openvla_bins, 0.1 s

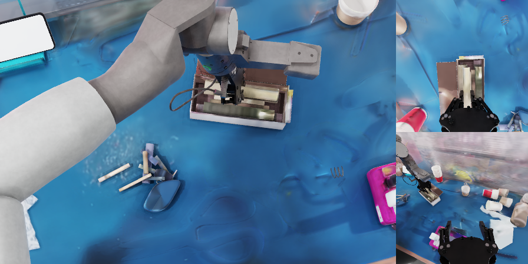R 447 -12 735, -45 -54 71, 84 -52 13, 70. L 71 -73 959, 25 26 93, -13 96 -24, 16. Camera 973, 0 -24 -97

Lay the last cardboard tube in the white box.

128 128 128 128 128 128 255 128 128 129 128 128 128 39
